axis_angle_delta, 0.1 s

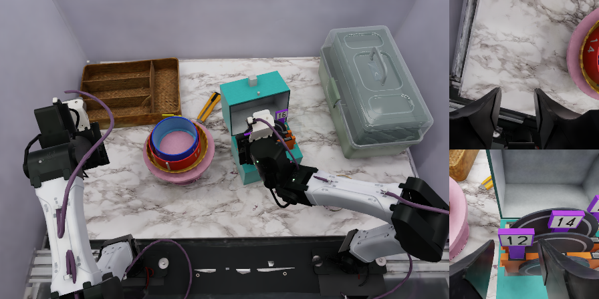R 305 -31 177, 92 26 -29, 28 -96 4, 51. L 218 369 253, 62 18 -77, 27 -96 0, 39. Camera -156 38 956, 48 0 -88, -1 -100 -1

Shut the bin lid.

right position: 0.0 0.0 0.7; rotation: 0.90 -0.43 0.01 1.0; gripper: 5.2
left position: 0.0 0.0 0.0; rotation: -0.34 -0.39 0.86 0.1; gripper: 3.9
